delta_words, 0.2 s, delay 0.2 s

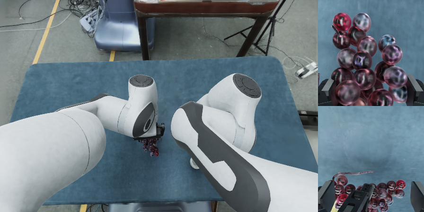R 83 647 189, -30 95 -2, 9 0 -100, 70. L -51 761 186, 1 96 -28, -99 -2 -10, 56. Camera 851, -1 91 40, 100 1 0

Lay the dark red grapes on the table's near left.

R left 74 down 2 away 30 ccw 3 tipright 6 open 1 L left 78 up 15 near 49 tipaway 1 ccw 1 tipright 1 close 17
